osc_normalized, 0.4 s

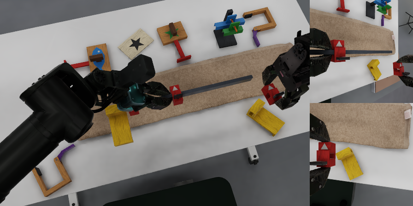R 372 -318 153, -1 -2 -100, -99 -13 1, 50. L 435 -48 127, 1 -72 -69, -100 -1 0, 10. Camera 170 50 856, 33 -8 -94, -23 -97 0

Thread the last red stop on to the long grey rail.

[0.220, -0.033, -0.084, -0.012, 0.007, -0.105, 0.86, 0.000, 0.000, 0.000, 0.000, 0.000, 0.000, 1.00]
